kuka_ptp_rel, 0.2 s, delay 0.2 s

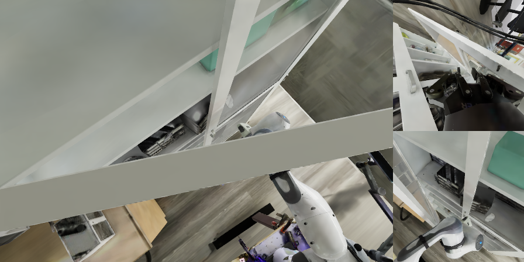R joints -1 21 -17 -90 50 89 -60, 631 34 113, -3 73 -68, -54 56 63, 39. Camera 608 194 1124, 21 -13 -97, -54 -84 0

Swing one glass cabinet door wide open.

PTP_REL {A1 0.94, A2 -4.13, A3 0.26, A4 -5.70, A5 -1.16, A6 1.69, A7 -1.01}
GRIP(39.6)
